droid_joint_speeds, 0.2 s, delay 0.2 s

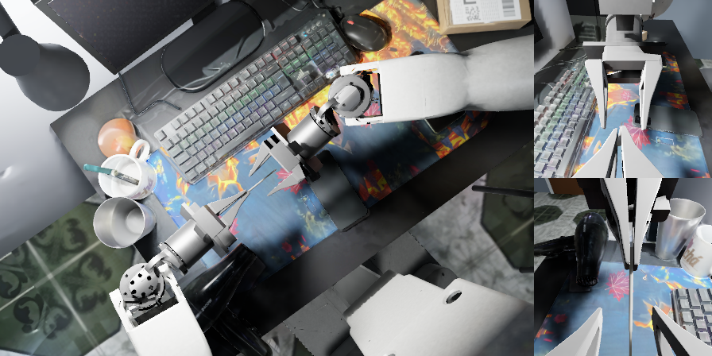R joints -29 -49 64 105 -33 -7 38, 427 15 150, -1 91 -42, 100 1 0, 44. L joints -3 25 -12 -106 5 11 75, 430 61 183, 1 -95 -31, -100 -1 0, 4. Camera 387 44 904, 5 -5 -100, -67 -74 0

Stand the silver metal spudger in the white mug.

[0.02, -0.16, -0.05, 0.09, -0.08, 0.04, 0.07, 0.50, 0.16, 0.16, 0.06, -0.07, -0.02, 0.17, 0.25, 1.00]
